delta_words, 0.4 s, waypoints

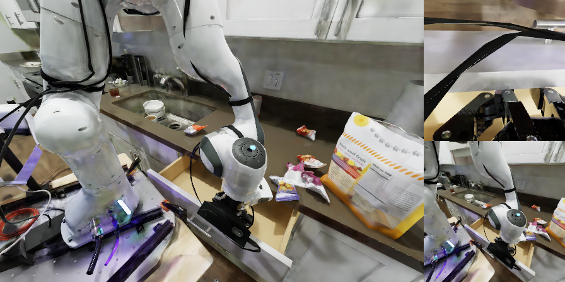R 57 544 323, -5 98 17, -82 -14 55, 27. Camera 481, 0 57 82, 100 0 0

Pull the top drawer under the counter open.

R left 6 up 7 away 2 tipaway 1 cw 1 tipright 1 open 1
